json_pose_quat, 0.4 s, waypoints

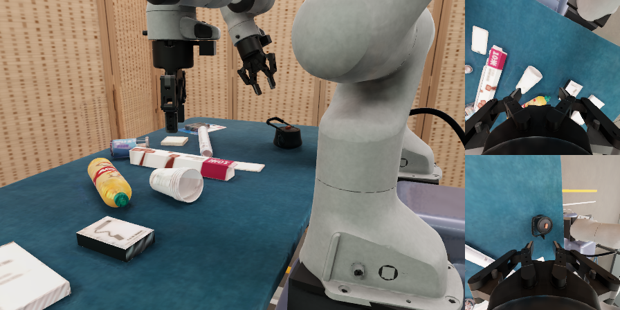R 363 -310 197, -43 5 -90, -90 8 43, 44. L 347 197 178, 1 1 -100, -45 90 0, 85. Camera -56 749 325, 43 -85 -30, -89 -45 -1
{"right": {"position": [0.363, -0.310, 0.197], "rotation": [0.145, 0.656, -0.721, -0.169], "gripper": 0.044}, "left": {"position": [0.347, 0.197, 0.178], "rotation": [0.008, -0.229, 0.973, 0.003], "gripper": 0.085}}

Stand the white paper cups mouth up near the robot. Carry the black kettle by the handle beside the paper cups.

{"right": {"position": [0.382, -0.334, 0.154], "rotation": [0.209, 0.629, -0.710, -0.239]}, "left": {"position": [0.357, 0.171, 0.123], "rotation": [0.012, 0.012, 1.000, -0.002]}}
